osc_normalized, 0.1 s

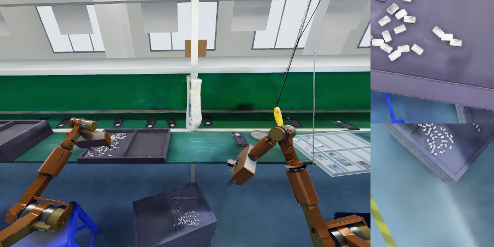R 677 -192 128, 20 37 -91, 88 -47 0, 84. L 919 507 110, 50 8 -86, 15 -99 -1, 84. Base. Camera 202 2 660, 88 1 -48, 0 -100 -2

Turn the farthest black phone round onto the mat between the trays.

[0.000, 0.000, 0.000, 0.000, 0.000, 0.000, -0.98, 0.000, 0.000, 0.000, 0.000, 0.000, 0.000, -1.00, 0.030, -0.009, -0.001]
